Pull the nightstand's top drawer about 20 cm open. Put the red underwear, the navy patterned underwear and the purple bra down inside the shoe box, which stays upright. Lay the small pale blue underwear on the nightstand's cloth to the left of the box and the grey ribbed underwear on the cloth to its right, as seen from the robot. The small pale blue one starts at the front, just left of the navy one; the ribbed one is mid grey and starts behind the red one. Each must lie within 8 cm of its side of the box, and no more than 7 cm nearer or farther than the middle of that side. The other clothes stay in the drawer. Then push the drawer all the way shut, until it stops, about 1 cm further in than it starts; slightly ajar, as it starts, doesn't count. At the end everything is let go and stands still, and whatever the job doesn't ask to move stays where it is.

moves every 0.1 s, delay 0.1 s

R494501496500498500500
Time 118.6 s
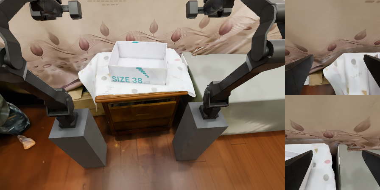C550 R569572433492566575599500511086 L416572423494564576600499508087

R488501492500496500500
R474504481500490501500
R463504472500486501500
R451506463499482501500
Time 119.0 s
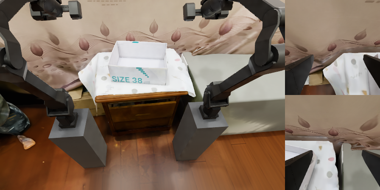C550 R562573428485566574598500520086 L416572423494564576600499508086

R446506459499480501500
R444507457499479502500
R444507457499480502500
R445508457499480502500
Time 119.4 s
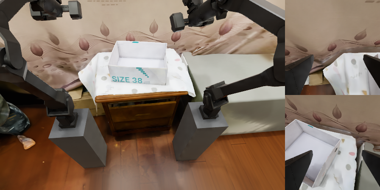C550 R538576409461566564587503550086 L416572423494564576600499508086

R446509457499481502500
R449514456499482503500
R450517454499482503500
R455524453498484504500
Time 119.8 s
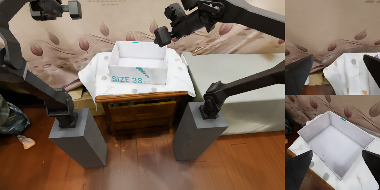C550 R519581392446566553573505568086 L416572423494564576600499508086

R457528452498485505500
R459531452497486505500
R458531451497485505500
R459533452497486505500
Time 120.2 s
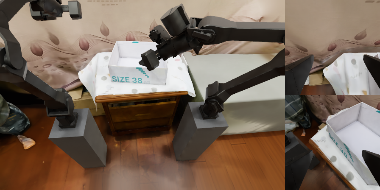C550 R503592372433563538556511582086 L416572423494564576600499508086

R460534453497488505500
R463539458496492507500
R465544463495495509500
R468552469493500511500
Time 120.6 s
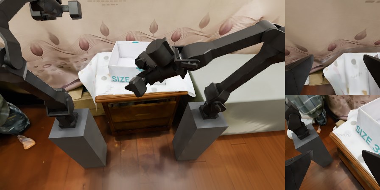C550 R488607354423559524543519588086 L416572423494564576600499508086

R470556473492503512500
R473557479491505512500
R475555484492505511500
R480553492493506510500
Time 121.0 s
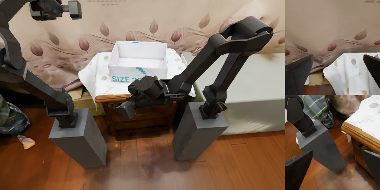C550 R478630344416549522542535584086 L416572423494564576600499508086

R485551498494506510500
R488545503494506509500
R489538504495506508500
R493526503497504505500
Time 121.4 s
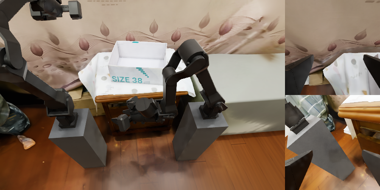C550 R472649343412540525543547577086 L416572423494564576600499508086

R496516503498503503500
R498508501
R499503501
hold
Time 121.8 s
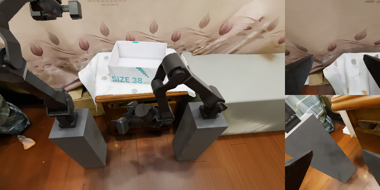C550 R471655344412538528545550574086 L416572423494564576600499508086

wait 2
R498500503
R497500506500501500500
R496502516500504499500
R494503523500507499500
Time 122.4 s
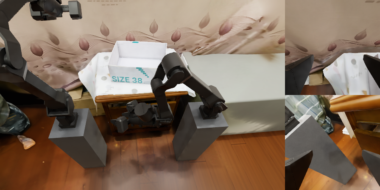C550 R470655346412538529546551573086 L416572423494564576600499508086

R492503529500508499500
R492503531499509499500
R494504529499508498500
R494503525500506499500
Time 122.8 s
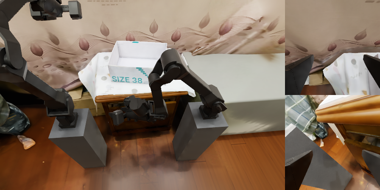C550 R467657357416539538554550567086 L416572423494564576600499508086

R496503519500505499500
R497503514500503500500
R499505509
R499506505500501500500
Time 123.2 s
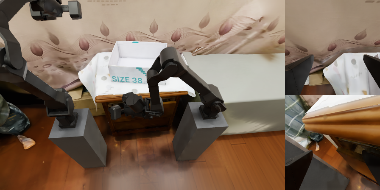C550 R465658364419540543559550564086 L416572423494564576600499508086

R500507501
R500507498
R500508496499499499500
R501509495499498498500
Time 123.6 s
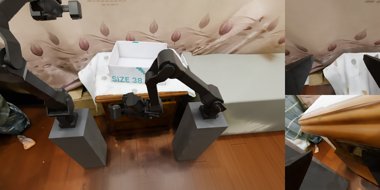C550 R465659364419538545559550563086 L416572423494564576600499508086

R501508492497498496500
R500507489496499495500
R500506486495498494500
R500506484495498493500
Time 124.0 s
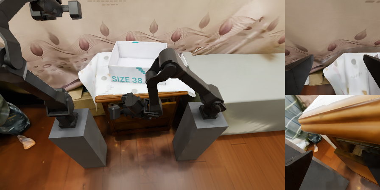C550 R465659363421541545561549562086 L416572423494564576600499508086

R501507483496497491500
R500508482497496490500
R501509481499494489500
R501509481500494488500
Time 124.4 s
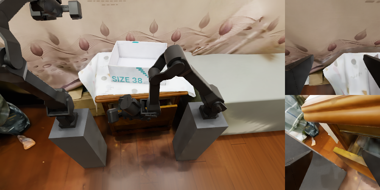C550 R465660358425550542565545562086 L416572423494564576600499508086

R500500500500500500500
R500500500500500500500
R496494501498500508500
R501500502498500503500
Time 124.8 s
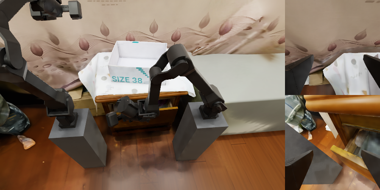C550 R465661355427554541565540564084 L416572423494564576600499508086

R500501505
R502502505
R502503503
R502502500
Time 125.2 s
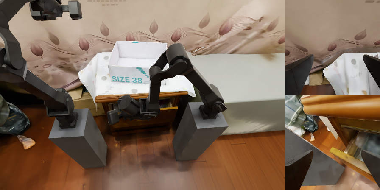C550 R465661357426554539564543563084 L416572423494564576600499508086

R502502500
R501503500500500498500
R501504499500500496500
R499504496500500494500
R499505494500499492500
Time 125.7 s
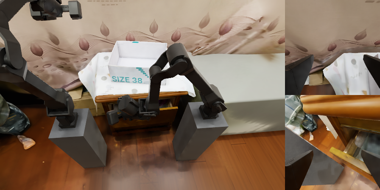C550 R465661357427556539566540564084 L416572423494564576600499508086

R499506490500497490500
R500506486500496489500
R500506483501495489500
R500505482502494490500
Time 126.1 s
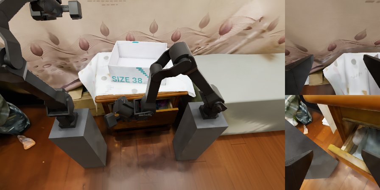C550 R465663352435566538569529567084 L416572423494564576600499508086

R502504480502493491500
R503504478502492492500
R503504476502491493500
R504504475503491494500
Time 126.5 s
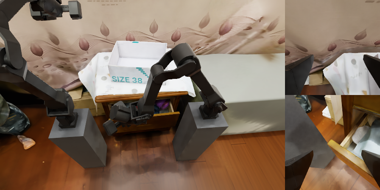C550 R466665346439571535565520574084 L416572423494564576600499508086

R505505474503490494500
R505504474503490494500
R505504474503490494500
R505504475503491495500
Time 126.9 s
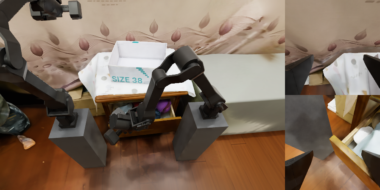C550 R468666337440574531556511582084 L416572423494564576600499508086

R505504474503491495500
R505504474503490494500
R505504475503490494500
R505504474503490494500
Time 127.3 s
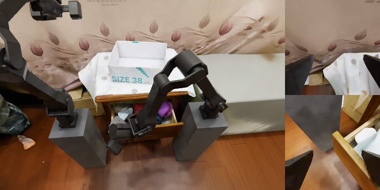C550 R470667327442577527545503589084 L416572423494564576600499508086

R505504475503491495500
R505504476502492496500
R505504479502493496500
R504503482501494497500
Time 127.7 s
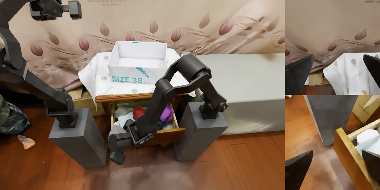C550 R471667318443579524535497594085 L416572423494564576600499508086

R504497487501496498500
R502491492500497499500
R502484498500496498500
R502478503501495498500
